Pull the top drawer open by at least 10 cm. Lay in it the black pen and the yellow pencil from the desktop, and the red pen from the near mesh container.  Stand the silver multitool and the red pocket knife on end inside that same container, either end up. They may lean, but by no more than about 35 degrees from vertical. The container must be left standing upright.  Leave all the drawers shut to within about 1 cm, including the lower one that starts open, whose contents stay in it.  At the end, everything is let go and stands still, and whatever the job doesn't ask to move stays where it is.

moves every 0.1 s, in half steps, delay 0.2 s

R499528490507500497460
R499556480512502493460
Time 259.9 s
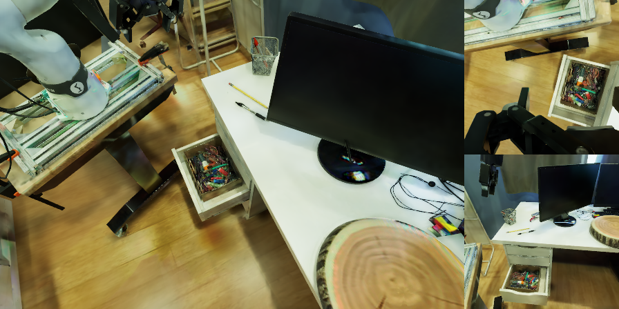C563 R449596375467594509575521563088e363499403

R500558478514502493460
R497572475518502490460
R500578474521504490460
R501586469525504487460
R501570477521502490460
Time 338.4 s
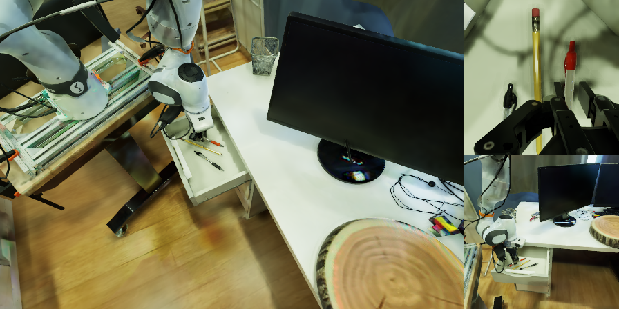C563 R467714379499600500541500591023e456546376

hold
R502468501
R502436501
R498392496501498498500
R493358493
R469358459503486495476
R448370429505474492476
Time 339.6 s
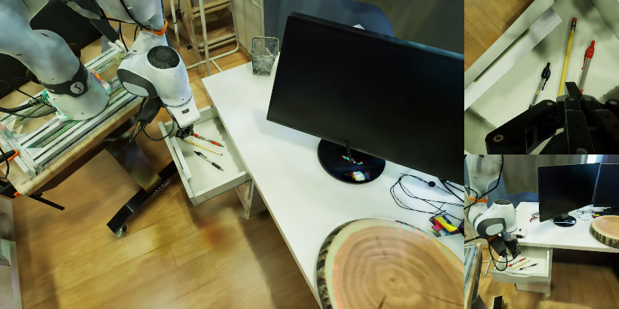C563 R459688366504600503525496597000e438521364

R472486439504476486500
R468488427504472483500
R474492433503480488500
R469496426501480487500
R468502425501478487500
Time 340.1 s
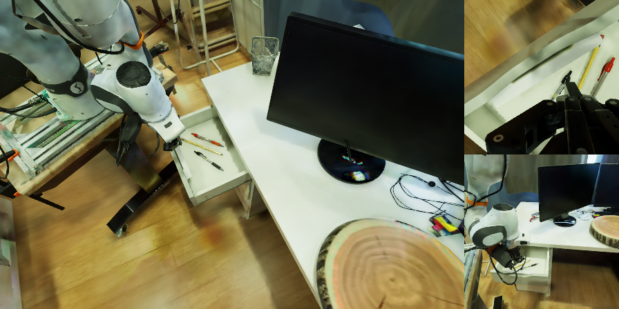C563 R450686355509599508509491599000e429519349

R463506417502474485500
R472508432503480488500
R472526430504478486500
R474544429504472486500
R476554430504470486500
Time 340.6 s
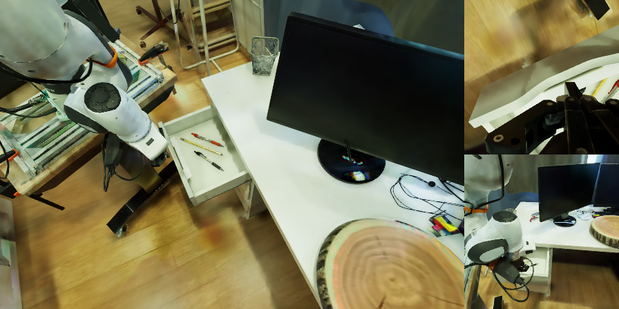C563 R442684343514598512494489599000e418520335

R486580444506470487500
R497602460507470485500
R509618475507468485500
R519626486507470485500
R523622491505474484500
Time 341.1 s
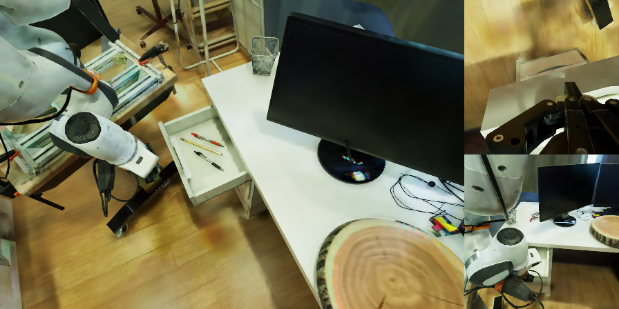C563 R437691334518597518475487596000e409528321

R523610493504478486500
R521596492504484486500
R520576491503488488500
R524562492500494488500
R528550494500496488500
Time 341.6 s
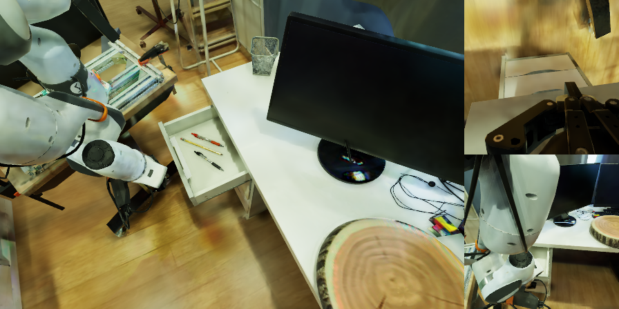C563 R438708335518595525459485590000e411545311

R530542498499498490500e499552483
R531536501501498491500
R531534501500500493500
R527534498500502493500e505542489
R524534496500504496500
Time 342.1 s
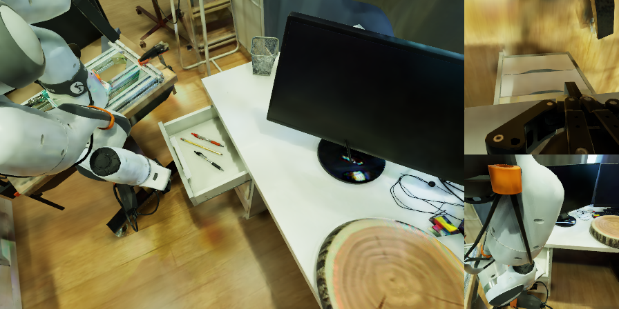C563 R440713335520595526455485588000e411552308

R522532495500504496500
R520528494
R516526494
R513522494
R513522494
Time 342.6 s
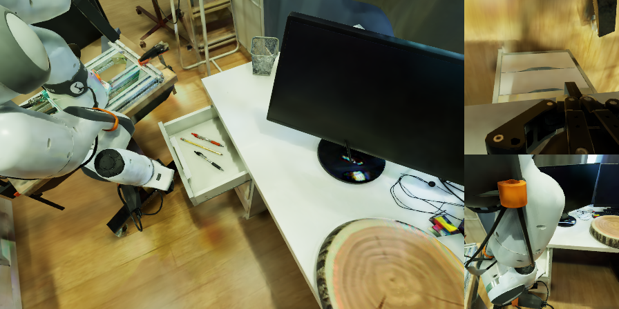C563 R442715336520594526454485588000e412554308

R513520494
R512518496
R509514496
R506508499
hold
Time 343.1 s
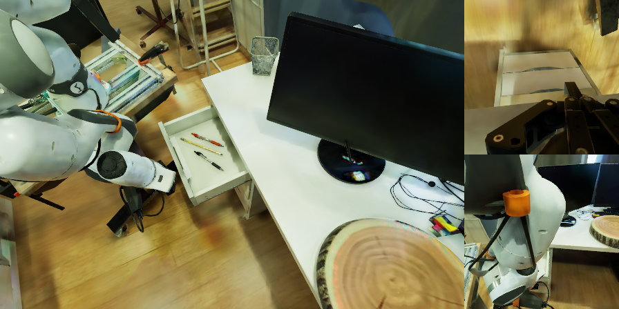C563 R443717335521594526455485588000e412556307

hold
R498496499
R498494499
R498494499
R498494499
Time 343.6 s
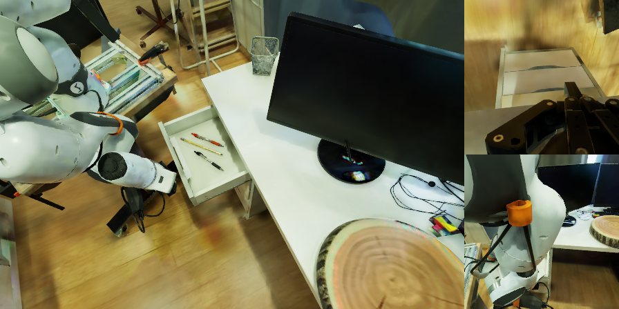C563 R444718335522594526456486589000e412558307

R497496501
R497496501
R499496502
R499496502
R507496504
R513496509
R520496513
R523498512
R528498516
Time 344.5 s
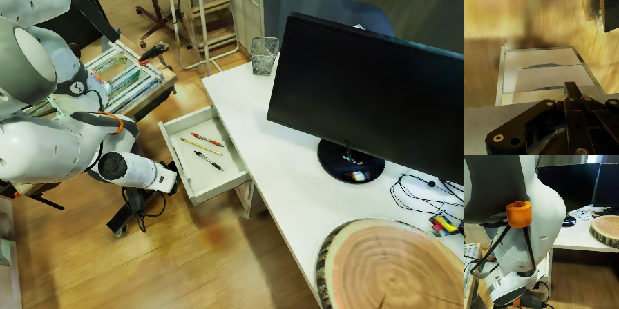C563 R445718336523594526456486589000e412558307

R532498516
R545500522500500500500
R562498530502500497500
R584498540507500493500
R600500548514502490500
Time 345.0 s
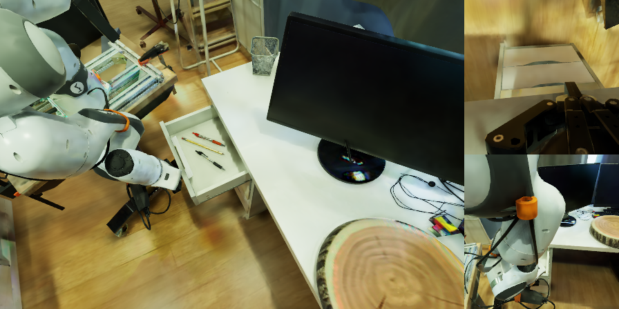C563 R449718338523594526455486588000e415558308

R587504542513502491500
R591506544515504488500
R591510544518504487500
R583512541516504489500
R591512544518504487500
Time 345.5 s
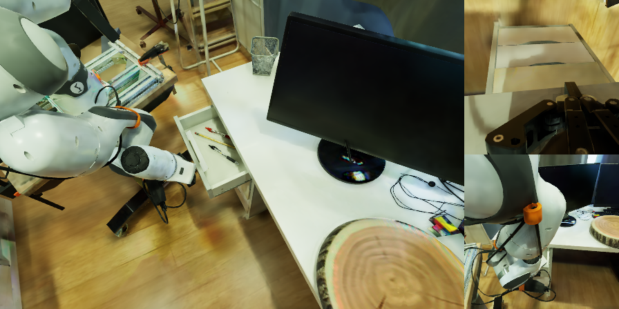C563 R462716344527591531453484587000e415560308

R596512547519504486500
R588512544518504487500
R596512547519504486500
R599512549519504486500
R590512546516502486500
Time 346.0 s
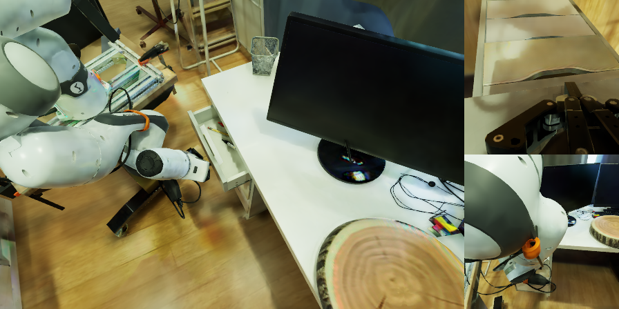C563 R475716351534586539452480585000e410568305

R586512543511502490500
R579512539507502493500
R570512535
R562512533
R549514527
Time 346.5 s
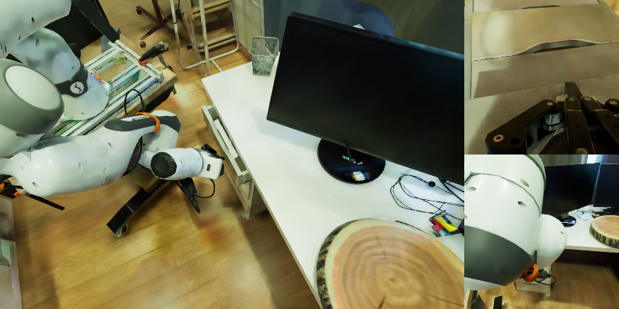C563 R488716357540580544451477584000e409576303

R544512524
R540512523
R536514521502504504500
R536514521502504504500
R536514521502504504500
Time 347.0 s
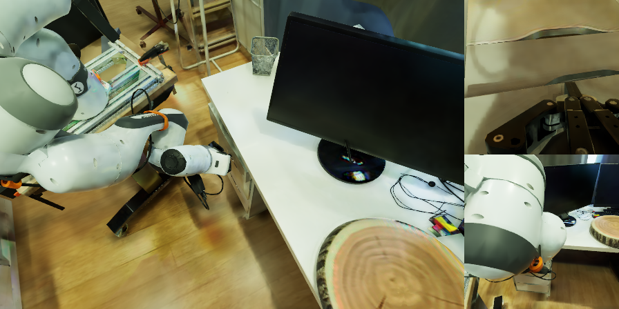C563 R494716359540580545450478584000e413578305

R536514521502504504500
R533514519504504505500
R528514516504504505500
R522514514502504504500
R517514511502504504500
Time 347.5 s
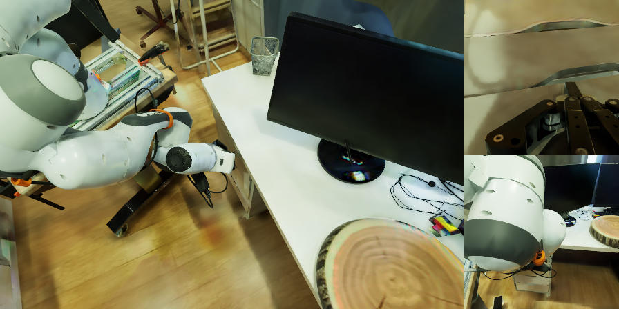C563 R497716361540580545450478584000e415578306

R517514511502504504500
R515514510502504504500
R514512511
R511510509
R506506506
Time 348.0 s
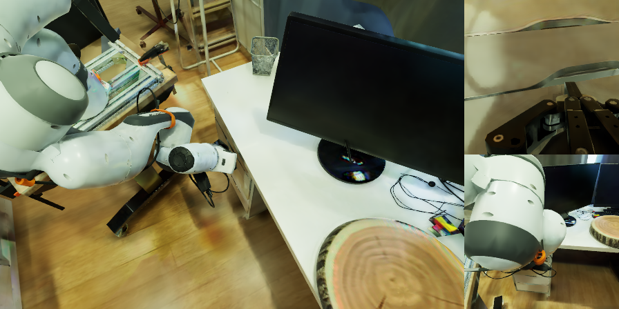C563 R498716361540580545451477584000e416579307

R501504503
hold
hold
R501498503
R501498503
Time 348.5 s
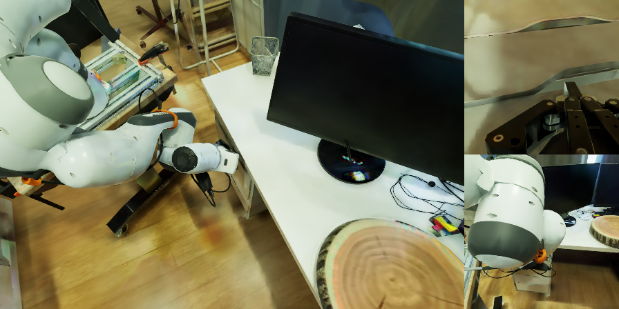C563 R499718362539580545452476584000e417579307

R501498503
R501498503
R501498503
R501498503
R501498503
R473478497
R446460492
R423418494496502502500
R402380494493502507500
R390352494487504513500
R403378488488502516500
R402372487484504518500
R415366500482506521538
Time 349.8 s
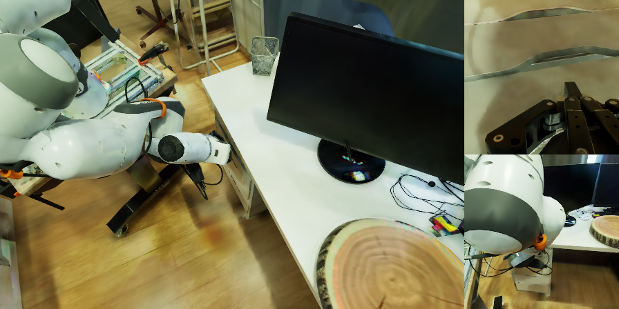C563 R493705366542579545453477585000e417568308

R422352514479508522538
R454356542476508523535
R484364561473508523526
R505392563474508522518
R522410559478508517510
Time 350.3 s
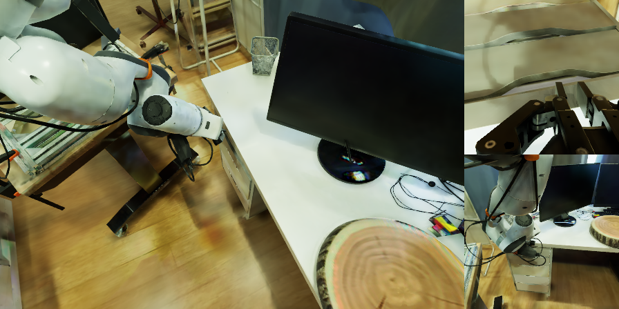C563 R487684373536585539457478588024e422540320

R522432547479508515500
R505456515482508513500
R506464506484508514500
R512466508484508514500
R525462516484508514500
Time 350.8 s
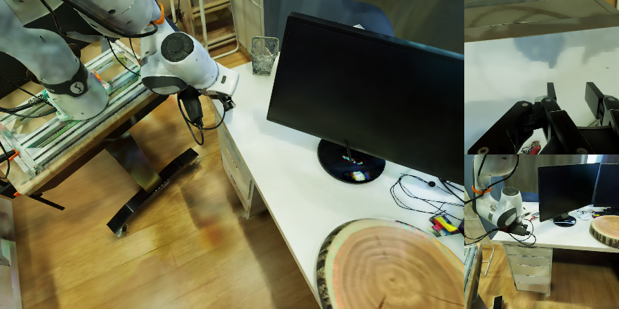C563 R496670390531590531460483590038e430521346

R524466511486508510500
R528462516486508510500
R530460517485510512500
R535458520484510514500
R529464507485508512500
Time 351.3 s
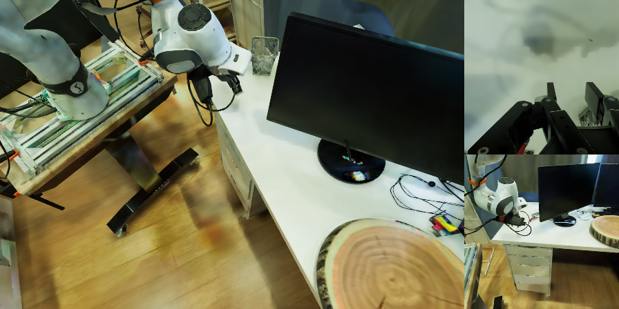C563 R502665401528592527462484591038e431516359

R537462505486510507500
R542464501486512507500
R550464504484512506500
R540468497487512506500
R551470490488514500500
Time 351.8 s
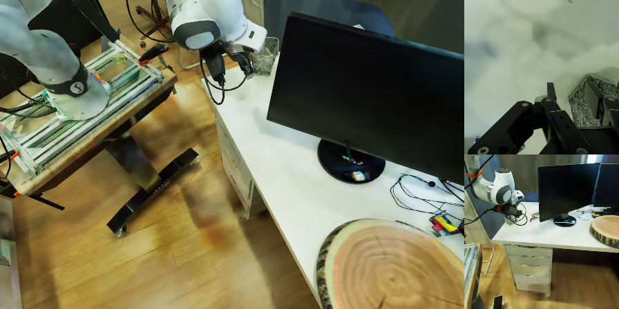C563 R511659411525594522465488593038e431513371

R564476477490516494500
R578478471489518491500
R562486466492514495500
R568498453494514487500
R574510436496516481500
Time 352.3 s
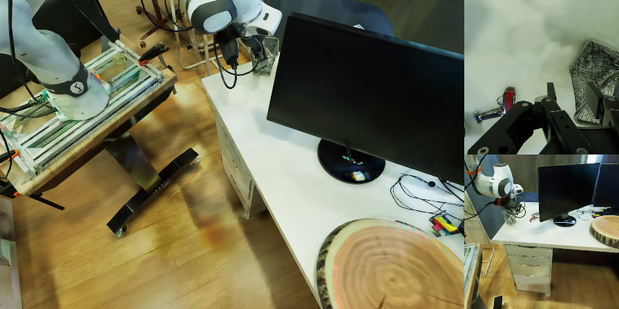C563 R523653417531594517470493595038e432513380

R586520422496518473500
R564522429496514481500
R562528433497512482500
R563528436499512480500
R563526431499512480500
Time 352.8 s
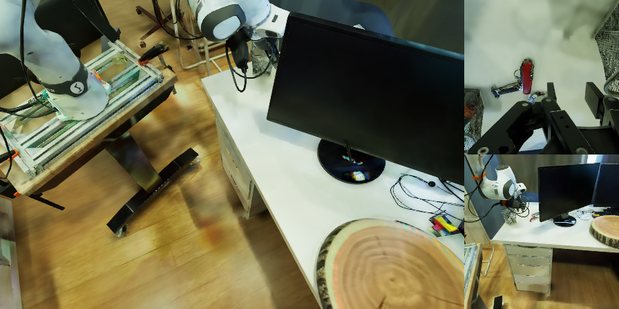C563 R536653413544589514476497597038e437517386

R558528432497512482500
R544524438497512486500
R532526447496510491500
R523526453496508495500
R517526454497508498500
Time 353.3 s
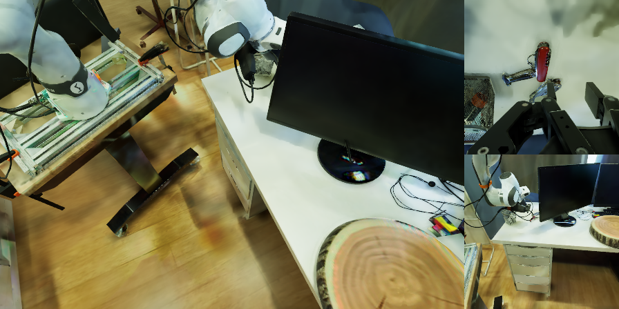C563 R545657409554583513479498598038e443524388

R516524453498508499500
R512524451497508501500
R512524451496508500500
R511524450496508500500
R511520450497508498500
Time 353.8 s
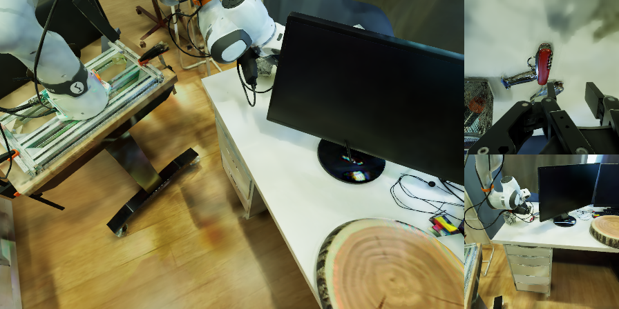C563 R547661410555582513480498598038e446528389

R508514450497506498500
R505508451496506500500
R505504451496506500500
R505502451496506500500
R504502450496506500500
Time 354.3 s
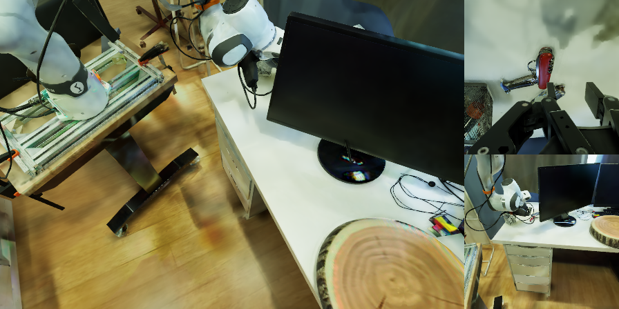C563 R548664410556582513480498598038e447531390

R502502456497506501500
R499502471
R497502486
R496502495
R496502500
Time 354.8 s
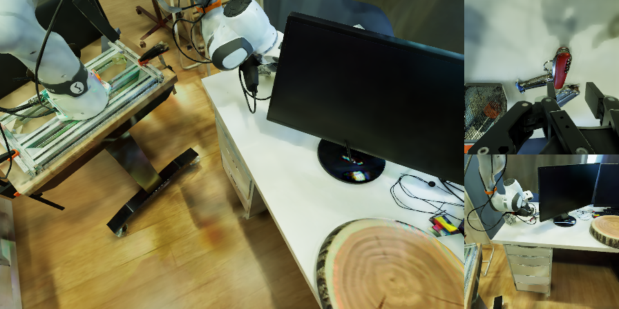C563 R549664404557582510484500599038e448531389

R496500502
R496500502
R496500502
R496500502
hold
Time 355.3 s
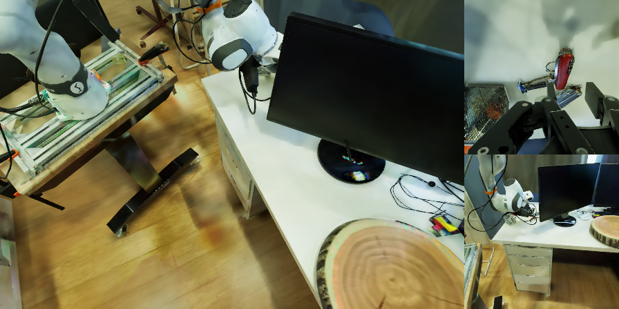C563 R549664403556582510484500599038e448531389

hold
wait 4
R509518504
R519540507
R524556511500502500500
R535566513
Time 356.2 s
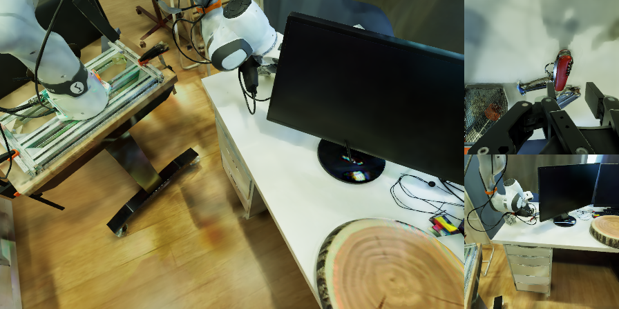C563 R548665403556582510483500599038e448532389

R537564512
R537558512
R536552511
R532548509
R528534508
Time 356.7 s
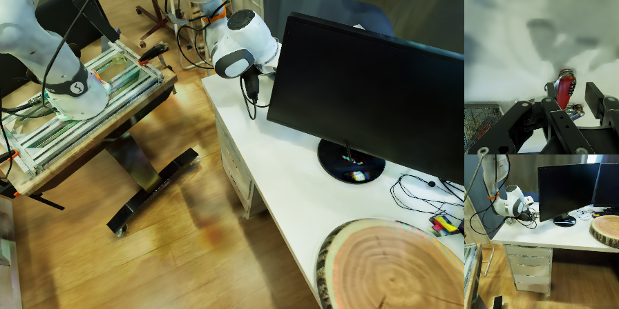C563 R550674404555583509484499599038e452539390

R525522509
R521512508
R519506507
R516504508
R516504508
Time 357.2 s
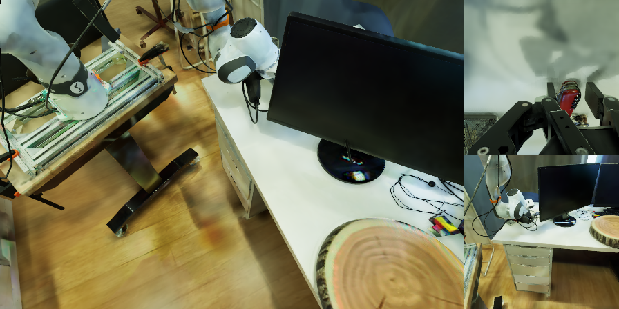C563 R552679404555583509484499599038e454544390

R513504506498500496462
R509504504498500499462
R506504499498500499465
R502502497498500499474
R499502494499502502474
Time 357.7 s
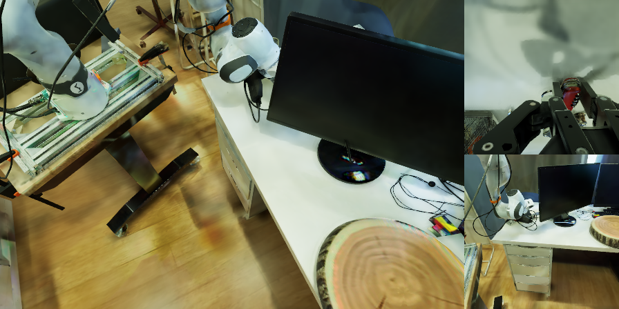C563 R554679406556582509484499599026e455545391

R498502496499502502474
R498502496
R497502498
R497502498
R497502498
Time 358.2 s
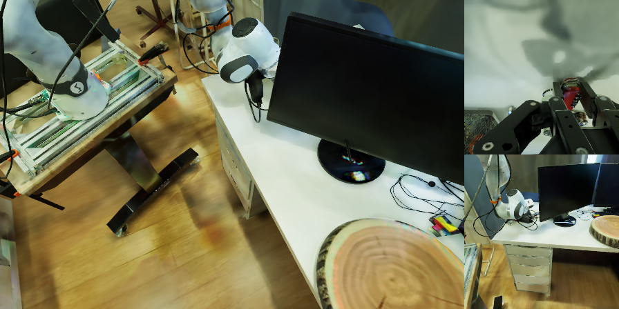C563 R554679405557582509484500599026e455545392

R497492498
R497482498
R496464500
R497446501
R496434502
R492426502
R486440500
R480456501
R478470500
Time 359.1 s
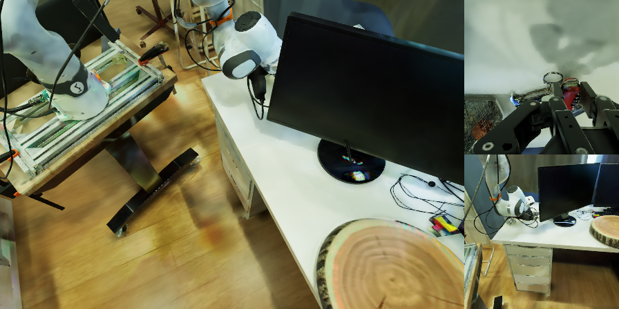C563 R556674405557581508485501599026e454542392

R477478502
R480480501
R482480503
R485478502
R488482504
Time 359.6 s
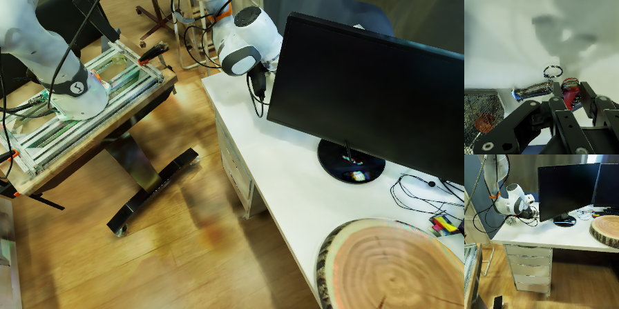C563 R555671405557582508485501599026e452539392

R492490505
R495496504
hold
R502506501
R504506500
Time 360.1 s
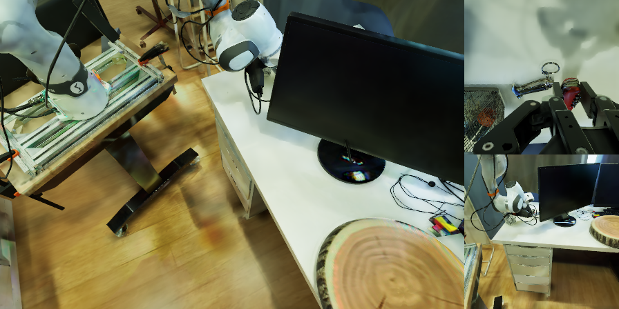C563 R553668405556583508485500599026e450536391

R507504500
R507504500
R507504500
R507504500
R507504500
R507504500
R503480502495494497490
R501456506490490494490
R497444512479478492490
R488434519467468488490
R477434521461462487490
R467438522458460485490
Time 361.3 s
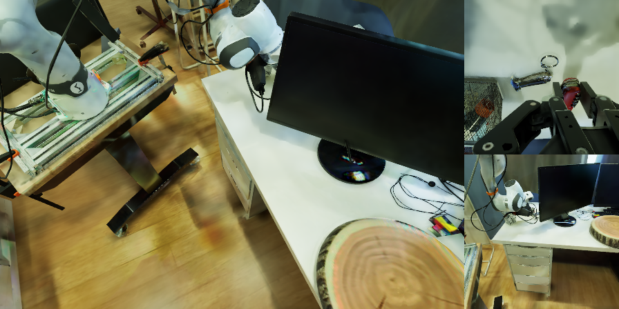C563 R554665406557582507480505598026e449535394

R464440520458460485490
R461442516458460485490
R464442512458460485490
R466442512458460485490
R466440512458460485490
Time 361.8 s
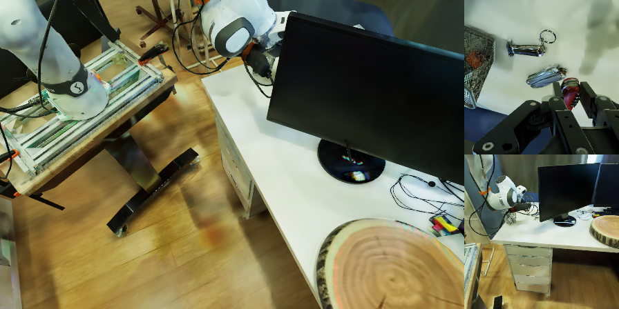C563 R552657412563578502459530586026e442531408

R468440513458460485490
R468442513456460486490
R470442514456460486490
R470446514457460489490
R471448515457460489490
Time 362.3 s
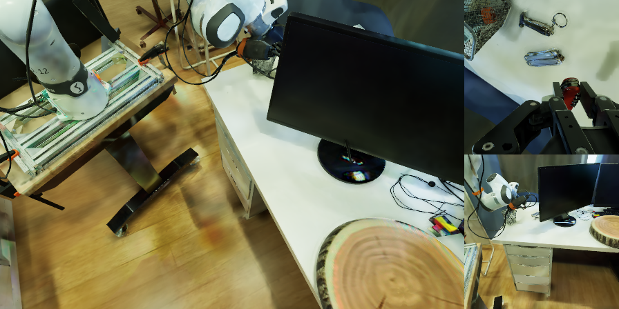C563 R548650415568573499444554563026e434529419

R473450513456460491490
R474452514456460491490
R476454515455458493490
R475458517456458495490
R478460517454458497490
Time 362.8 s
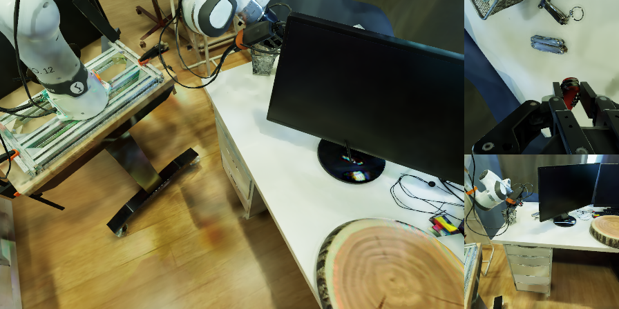C563 R544643419571570497434568532026e426528427

R478462517454458497490
R479466515453460499490
R477468514454460501490
R478470517453460503490
R479470515452462505490
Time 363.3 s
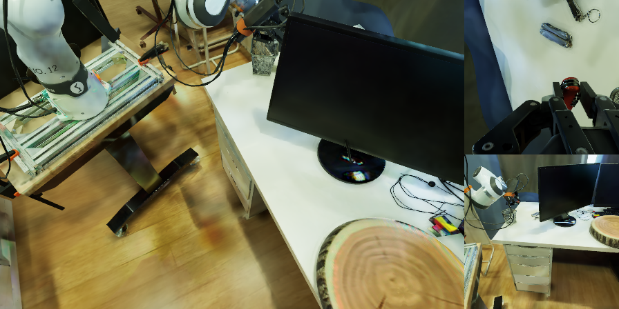C563 R541638423573568497432573496026e418527432

R479470515452462505490
R478470517452462508490
R478472517452464508490
R479472515452464508490
R479472518452464508490
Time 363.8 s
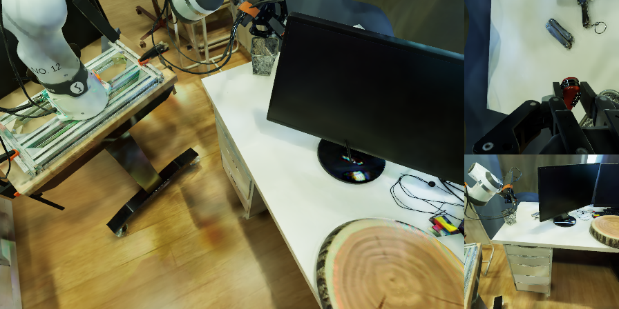C563 R538635427571570493434564461026e412525436

R479472518454464509490
R481470519454464509490
R483470520454464509490
R483468523454464509490
R484466525454464509490
